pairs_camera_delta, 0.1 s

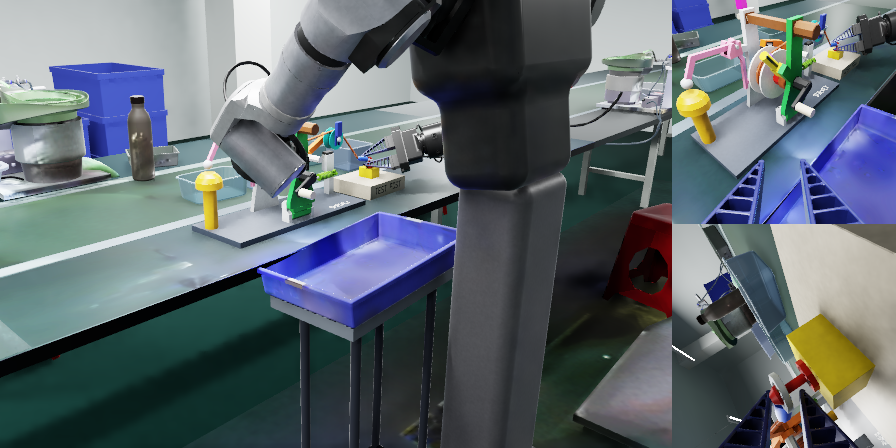R 78 -169 1659, -95 25 20, 22 96 -17, 23. L -105 -103 1111, 1 -6 100, 100 1 -1, 29. Camera 473, 1 -94 -33

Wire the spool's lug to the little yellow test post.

R: position x=+1 y=-1 z=-1 | L: position x=+0 y=+0 z=+0 rotation rx=+0.0 ry=+0.1 rz=+0.0 grip=+1
